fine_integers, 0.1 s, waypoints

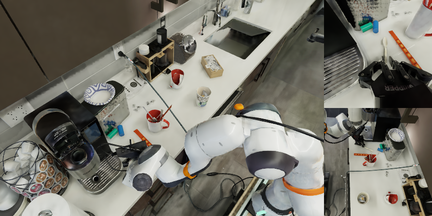R 604 299 26, 59 -31 -74, -47 -88 -1, 23. Camera 187 525 999, 43 -44 -79, -72 -69 -1
60416,29915,2645,26972,-6816,10444,2334

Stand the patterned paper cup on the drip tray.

60134,29921,2845,26965,-6803,10347,2306
